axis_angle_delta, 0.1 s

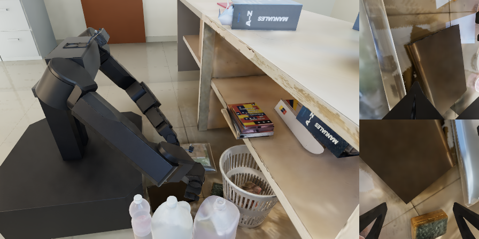R 420 -160 -309, 1 37 -93, 39 85 35, 96. L 364 -11 -320, 13 -50 -86, -18 -86 48, 0. Camera 252 -850 573, 12 82 -56, 99 -14 0

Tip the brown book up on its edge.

right position: 0.0 0.0 0.0; gripper: 9.7
left position: -0.4 -0.4 -1.0; rotation: 0.06 0.72 0.69 2.2
